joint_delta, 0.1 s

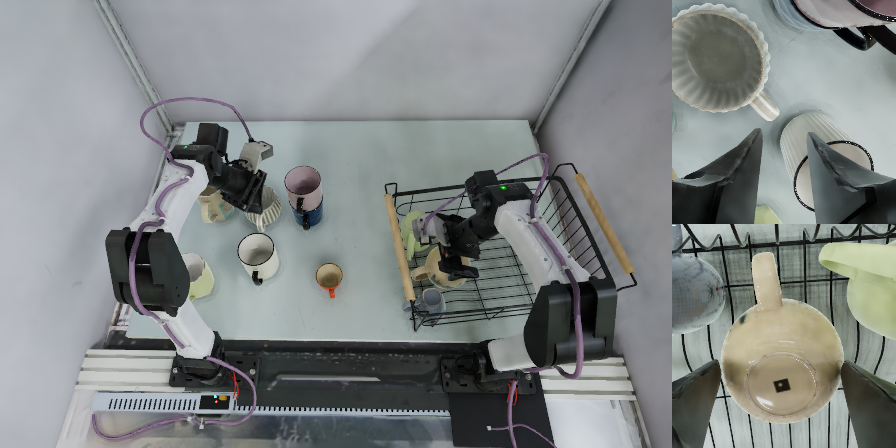R joints 8 82 64 -70 -29 -86, 235 -221 120, -3 49 -87, 100 8 2, 85. L joints -4 99 84 -55 24 27, 362 229 143, 30 -44 -85, -60 -77 19, 31. Camera -174 -3 966, 51 4 -86, 2 -100 -3

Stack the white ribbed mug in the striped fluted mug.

R498504497490528492500 L503425438495468552501
